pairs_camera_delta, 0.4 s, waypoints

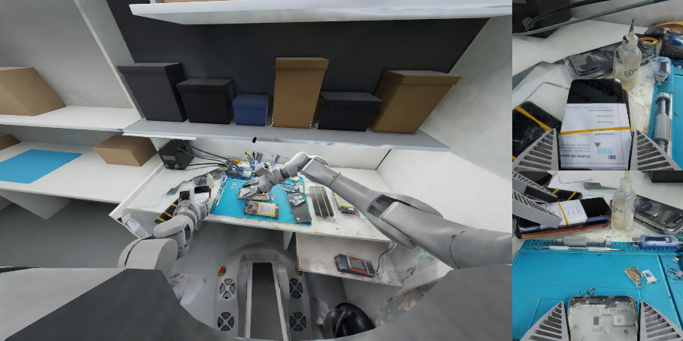R -65 112 753, -78 42 46, 8 -67 74, 73. L -271 149 686, -18 -6 98, 98 -10 17, 74. Base. Camera 590, -1 -75 -66

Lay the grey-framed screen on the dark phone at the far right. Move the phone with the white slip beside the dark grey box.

R: position x=+2 y=-4 z=-4 rotation rx=+0.3 ry=+0.0 rz=-0.1 grip=-11 | L: position x=+1 y=-5 z=-6 rotation rx=-0.3 ry=+0.1 rz=+0.2 grip=-11 | base forward=+0 left=+0 turn_left=+0.0
